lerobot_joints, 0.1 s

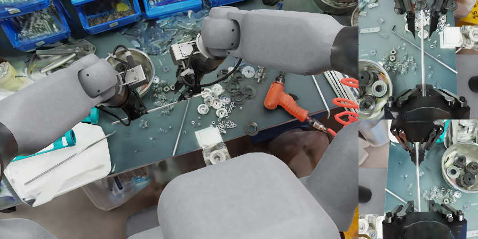R joints -94 -63 54 107 83 -14 -45, 415 -84 166, -1 34 -94, 100 2 0, 25. L joints 99 74 -62 -107 -95 21 34, 410 12 134, 1 -31 -95, -100 -3 0, 6. Camera 59 27 1076, 30 -10 -95, -31 -95 0
{"right_j1.pos": -94.4, "right_j2.pos": -63.4, "right_j3.pos": 54.3, "right_j4.pos": 107.3, "right_j5.pos": 82.9, "right_j6.pos": -14.2, "right_j7.pos": -44.6, "right_grip.pos": 28, "left_j1.pos": 99.4, "left_j2.pos": 73.6, "left_j3.pos": -62.1, "left_j4.pos": -107.2, "left_j5.pos": -95.5, "left_j6.pos": 20.6, "left_j7.pos": 33.9, "left_grip.pos": 6}

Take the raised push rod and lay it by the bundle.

{"right_j1.pos": -94.9, "right_j2.pos": -63.5, "right_j3.pos": 54.5, "right_j4.pos": 107.5, "right_j5.pos": 83.1, "right_j6.pos": -14.3, "right_j7.pos": -43.8, "right_grip.pos": 28, "left_j1.pos": 99.4, "left_j2.pos": 73.6, "left_j3.pos": -62.1, "left_j4.pos": -107.0, "left_j5.pos": -95.5, "left_j6.pos": 20.6, "left_j7.pos": 34.0, "left_grip.pos": 0}
